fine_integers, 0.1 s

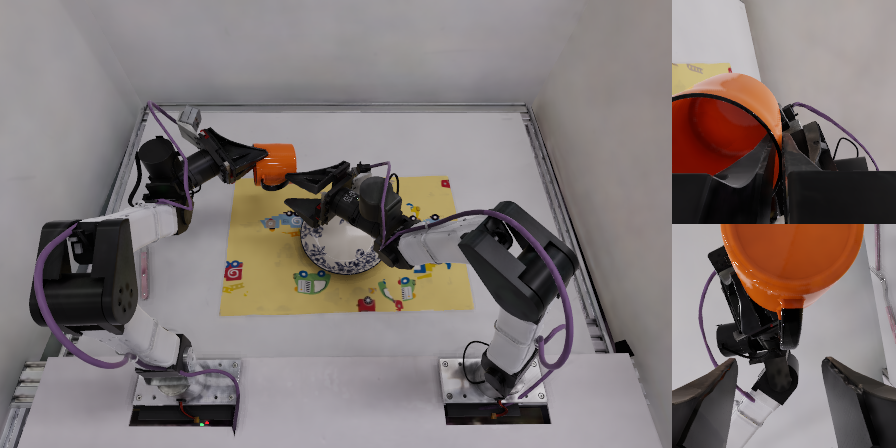R 330 94 209, 60 80 -7, -25 10 -96, 60. L 400 161 233, 64 -77 -2, -19 -19 96, 5. Camera -111 12 851, 49 0 -87, 0 -100 0
32973,9371,20867,-14827,7161,-2905,5959,39957,16073,23312,16091,3470,7471,526

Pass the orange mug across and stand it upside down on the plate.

32882,9404,20693,-14924,7140,-2859,6046,40083,16095,23843,15954,3462,7701,0
